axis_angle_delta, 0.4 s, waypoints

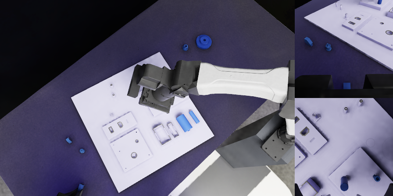R 373 4 84, 28 20 -94, 55 -83 -1, 45. L 350 401 22, 41 -77 -50, -88 -47 -1, 9. Camera 236 198 880, 22 -20 -95, -68 -73 0

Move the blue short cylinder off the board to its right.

right position: 1.0 0.7 -4.3; rotation: -0.50 0.41 0.76 0.5; gripper: 4.4
left position: -0.2 0.0 -0.2; rotation: -0.01 1.00 -0.04 1.0; gripper: 0.0
